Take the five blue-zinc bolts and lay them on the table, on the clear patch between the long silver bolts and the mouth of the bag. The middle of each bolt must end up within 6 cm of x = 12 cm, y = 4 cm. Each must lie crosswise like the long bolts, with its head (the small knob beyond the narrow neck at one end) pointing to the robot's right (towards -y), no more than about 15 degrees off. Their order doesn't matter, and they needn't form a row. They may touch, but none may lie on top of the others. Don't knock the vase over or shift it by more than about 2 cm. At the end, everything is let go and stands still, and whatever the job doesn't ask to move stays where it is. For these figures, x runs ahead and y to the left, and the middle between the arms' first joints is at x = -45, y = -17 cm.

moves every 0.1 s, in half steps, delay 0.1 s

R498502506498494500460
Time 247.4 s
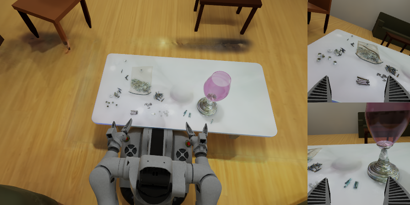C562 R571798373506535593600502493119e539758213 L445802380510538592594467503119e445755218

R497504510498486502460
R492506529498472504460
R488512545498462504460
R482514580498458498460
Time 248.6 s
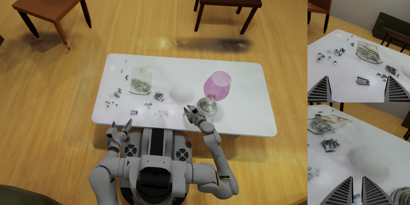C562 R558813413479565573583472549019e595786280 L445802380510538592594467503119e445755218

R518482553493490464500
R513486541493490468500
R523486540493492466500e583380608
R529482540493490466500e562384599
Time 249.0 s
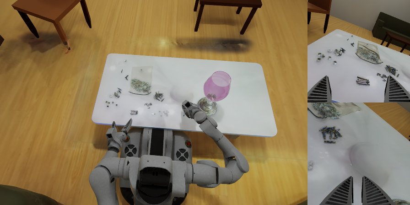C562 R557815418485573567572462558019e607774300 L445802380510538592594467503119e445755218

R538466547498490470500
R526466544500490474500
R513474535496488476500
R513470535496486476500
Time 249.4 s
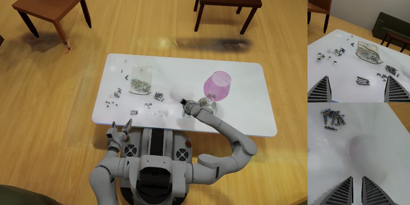C562 R559817421494580560558454567019e614757316 L445802380510538592594467503119e445755218

R511466535496484478500
R509470531494480476500
R504478526490478475500
R502476526488474475500
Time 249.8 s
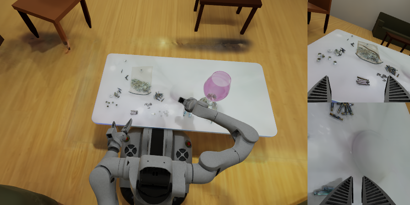C562 R562818423501585552540452578019e615743327 L445802380510538592594467503119e445755218

R500476524488470473500
R502476520486464473500e486392545
R499478518482460473500e483392539
R504468520482452475500
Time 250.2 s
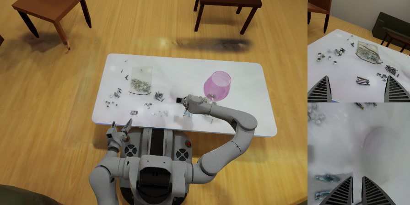C562 R563819422508592538509461592019e612725337 L445802380510538592594467503119e445755218

R503478510478448476500
R506486498476446478500
R506488496476446482500
R509496487477446486500
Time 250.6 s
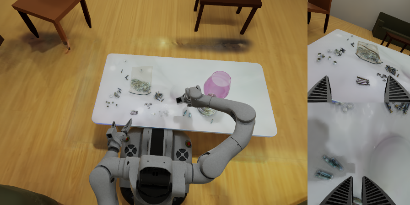C562 R564818422510596527473477594019e609712340 L445802380510538592594467503119e445755218

R513498483477448488500
R512500479477454492500
R510500481482460495500
R511502485486470497500
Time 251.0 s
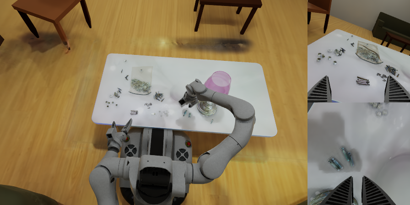C562 R566818418509598515442494581019e608709341 L445802380510538592594467503119e445755218

R511504487488476499500
R507504491492484499500
R507504491496490498500e492482505
R505504494498494498500e494482502
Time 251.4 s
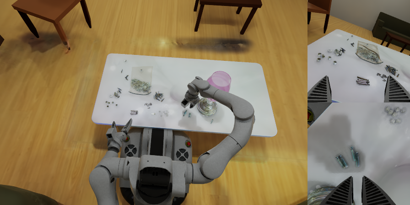C562 R567819416509599509430500572019e607708341 L445802380510538592594467503119e445755218

R498494504
R496496504
R496498502
R496498502
R498498502
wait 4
R498504500
R496508498
R494512497
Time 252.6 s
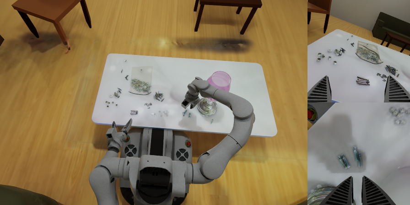C562 R567819416509599509429500570019e607706342 L445802380510538592594467503119e445755218

R496514496
R496516494498498500500e491492507
R496516496e491490507
R496510500
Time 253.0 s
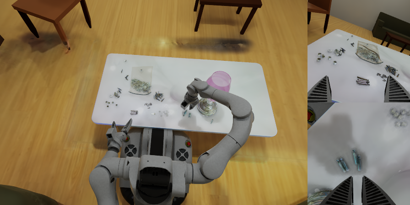C562 R566822415508599508429500570019e606706343 L445802380510538592594467503119e445755218

R496510498
R498514496500498498500
R500512494
R502514494
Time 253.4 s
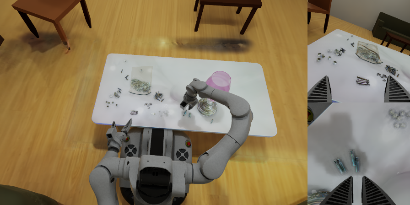C562 R564823415508599509428500569019e605706344 L445802380510538592594467503119e445755218

R502516496
R500518496
R500518496
R502516496
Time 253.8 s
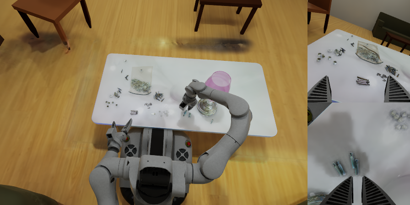C562 R564825415508599509428500569019e604706344 L445802380510538592594467503119e445755218

R502516496500498500500
R502518496
R502518494e494498504
R502516494e493498507
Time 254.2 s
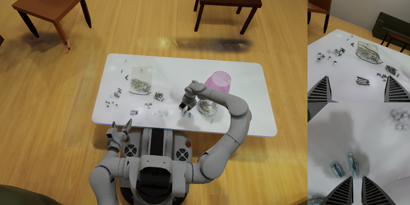C562 R563828414508599509427500568019e604707344 L445802380510538592594467503119e445755218

R500510498
R500508500
R502510498
R504510498
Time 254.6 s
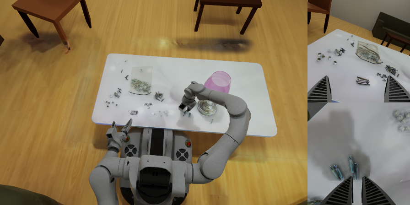C562 R563829414508599509427499568019e603707345 L445802380510538592594467503119e445755218

R504510498
R504510498
R504510498
R506510498
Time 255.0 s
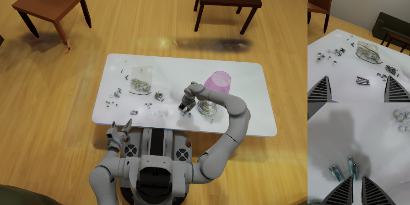C562 R562830414508599509427499568019e603708345 L445802380510538592594467503119e445755218

R506510498
R506510498
R506510500
R506508500
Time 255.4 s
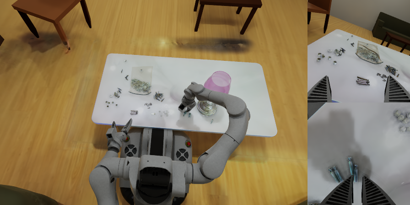C562 R562831414507599509427499568019e603708345 L445802380510538592594467503119e445755218

R506508498
R506510498
R506510498
R506510498
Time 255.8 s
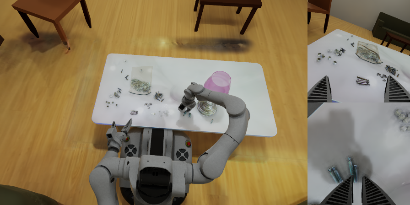C562 R562831414507599509427499568019e603708345 L445802380510538592594467503119e445755218

R506510500
R506510498
R506510498
R506510498
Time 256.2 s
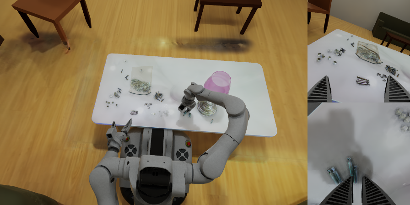C562 R562832414507599509427499568019e603709346 L445802380510538592594467503119e445755218

R506510498
R500500500
hold
hold
hold
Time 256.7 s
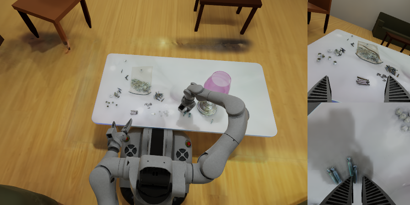C562 R562832415508599509427499568019e603709346 L445802380510538592594467503119e445755218

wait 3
R506502496
R510504495
R508504495
R506504496
R506504496
R506504496
R506504496
R506504496
R506504496
R506504496
R506504496500498498481
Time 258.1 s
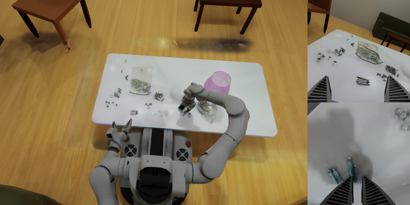C562 R562832415508599509427499568019e603709346 L445802380510538592594467503119e445755218

R506504496500498498481
R502502500500500500494
R502502500500500500495
R502502500500500500495
R502492500
R502480500
R502466498
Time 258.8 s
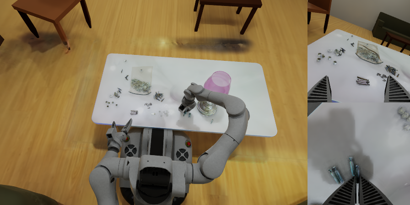C562 R563832414508599509427500568006e603708345 L445802380510538592594467503119e445755218

R502456498
R500470500
R500486502
R498494498
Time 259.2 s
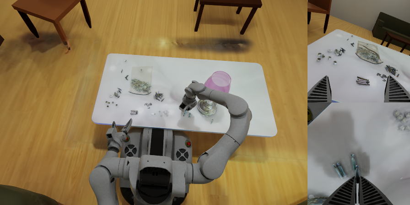C562 R564826414509599509427500568006e604706344 L445802380510538592594467503119e445755218

R498496498
R498496500
R498496500
R498496500
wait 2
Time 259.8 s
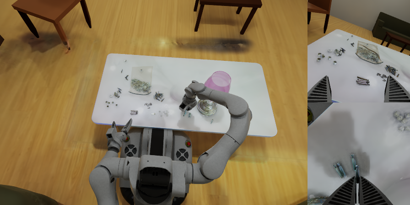C562 R564826414509599509427500568006e604705344 L445802380510538592594467503119e445755218

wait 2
R482494503500490502495
R463490509502478504495
R437484517506462503495
R415480521508450505495
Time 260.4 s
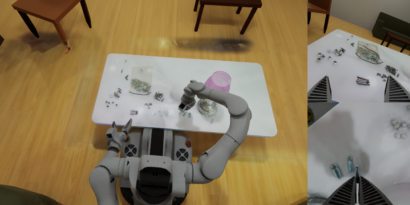C562 R557824415505599511418498557006e602705346 L445802380510538592594467503119e445755218

R396478525508440505495
R388480525510436505495
R384484524514434503495e462514527
R385488519514434501495e460520527
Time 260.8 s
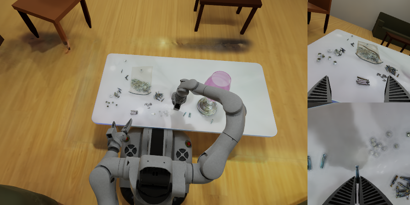C562 R538819420497598519403493522006e596703350 L445802380510538592594467503119e445755218

R385496515514434499495
R385498515516434499495
R381496516518434499495
R383498516518436497495
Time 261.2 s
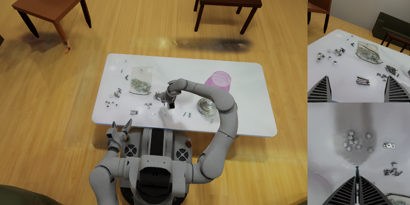C562 R512816426485595528405494469006e586706356 L445802380510538592594467503119e445755218

R381502516522436494495e440524525
R381504516523438492495e440528523
R383514512521440492495
R383516512523438492495
